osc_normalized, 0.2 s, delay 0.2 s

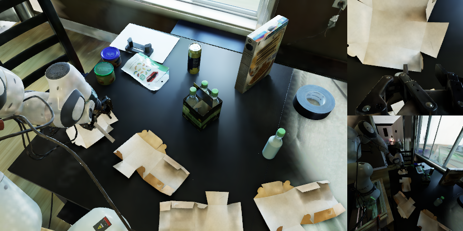R 520 229 67, 19 -11 -98, 86 -46 22, 53. Camera 0 -175 955, 56 14 -81, 24 -97 0

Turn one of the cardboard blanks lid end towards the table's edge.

[-0.006, 0.001, -0.003, 0.001, -0.007, -0.005, 0.46]
